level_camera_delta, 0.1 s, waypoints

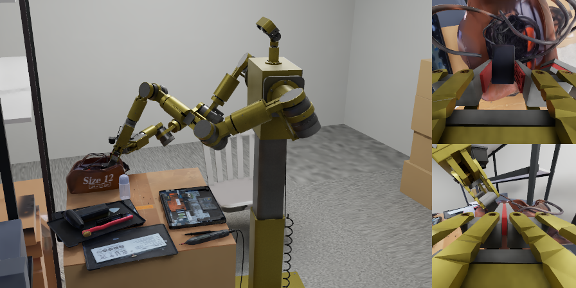R -425 730 1874, -42 4 -91, -90 8 42, 0. L -427 755 1812, -45 89 -4, -9 0 100, 34. Base. Head 0 43. Camera 852, 0 34 94, 100 0 0

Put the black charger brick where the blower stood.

R499501501501500500500 L500500500501500500493 B500500500 E500498
